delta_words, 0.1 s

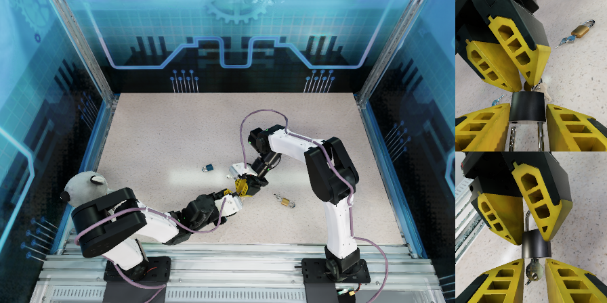R 41 860 403, -57 65 -50, -51 21 84, 16. L 9 865 380, 66 44 61, 45 43 -79, 32. Camera 938, -1 83 55, 100 1 0

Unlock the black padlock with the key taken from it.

R left 2 up 1 near 7 tipnear 9 cw 1 tipright 2 close 7 L right 8 up 7 near 3 tipaway 10 cw 1 tipleft 3 close 6
